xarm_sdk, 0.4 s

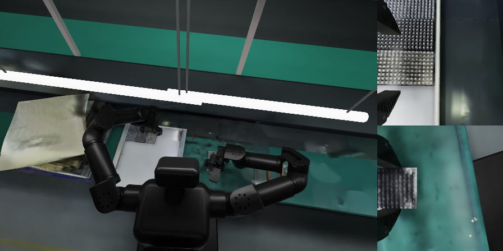R 288 -201 51, 12 -1 -99, 27 96 3, 68. L 512 222 37, 13 19 -97, -7 -98 -20, 91. Camera -147 -40 1260, 52 0 -86, 5 -100 2
right.set_servo_cartesian([288.1, -201.1, 51.1, 178.4, 6.9, 163.9])
right.set_gripper_position(532)
left.set_servo_cartesian([511.7, 222.0, 36.6, -168.2, -6.7, -5.3])
left.set_gripper_position(714)

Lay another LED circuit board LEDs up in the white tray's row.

right.set_servo_cartesian([287.3, -199.3, 55.5, 178.2, 6.9, 164.0])
right.set_gripper_position(444)
left.set_servo_cartesian([511.3, 221.3, 43.7, -168.2, -6.7, -5.3])
left.set_gripper_position(706)
